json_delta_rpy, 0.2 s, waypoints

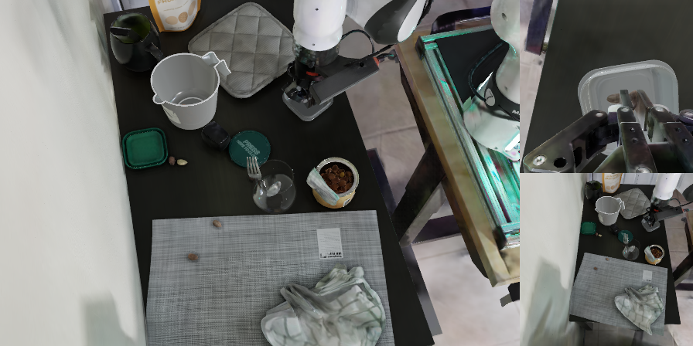R 370 -127 32, -1 1 -100, 94 33 0, 12. Camera 607 496 1039, -9 -42 -90, -98 20 0

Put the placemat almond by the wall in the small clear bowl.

{"arm": {"position": {"x": -0.3, "y": -0.8, "z": 0.5}, "rotation": {"roll": -0.4, "pitch": 0.2, "yaw": 0.0}, "grip": 0.00}}
